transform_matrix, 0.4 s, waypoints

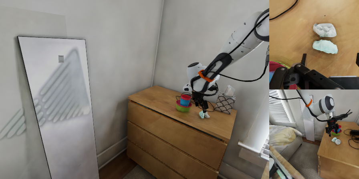R 513 -333 68, -20 -35 -92, -87 50 0, 89. Camera 164 589 516, 71 -60 -36, -62 -78 7
matrix: -0.458 -0.866 -0.200 0.513 -0.793 0.500 -0.349 -0.333 0.402 -0.001 -0.916 0.068; gripper: 0.089

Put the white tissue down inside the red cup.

matrix: -0.511 -0.849 -0.132 0.513 -0.826 0.528 -0.200 -0.343 0.240 0.007 -0.971 0.067
